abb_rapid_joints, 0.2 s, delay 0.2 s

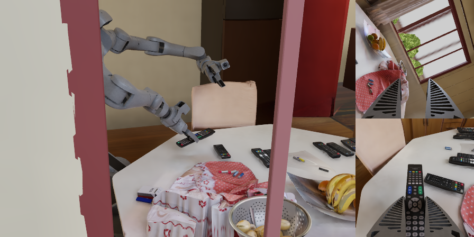R joints 20 -63 -107 -136 86 -19 -35, 439 22 79, 48 53 -70, 68 -73 -8, 50. L joints -6 68 63 -80 -115 51 -50, 563 103 358, 25 -97 0, -40 -11 91, 67. Camera 549 -1768 834, -10 93 -34, 99 10 0
T_ROB_R: MoveAbsJ [20.3,-63.2,-107.2,-136.4,86.3,-18.6,-34.7], vmax, fine, tool0;
T_ROB_R: g_MoveTo 49.6;
T_ROB_L: MoveAbsJ [-5.8,68.3,62.8,-79.8,-114.9,51.0,-49.8], vmax, fine, tool0;
T_ROB_L: g_MoveTo 66.7;

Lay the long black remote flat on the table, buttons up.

T_ROB_R: MoveAbsJ [14.6,-56.5,-107.2,-133.8,82.3,-20.5,-41.6], vmax, fine, tool0;
T_ROB_R: g_MoveTo 9.0;
T_ROB_L: MoveAbsJ [-5.3,68.1,62.0,-79.7,-114.8,51.3,-49.6], vmax, fine, tool0;
T_ROB_L: g_MoveTo 68.3;
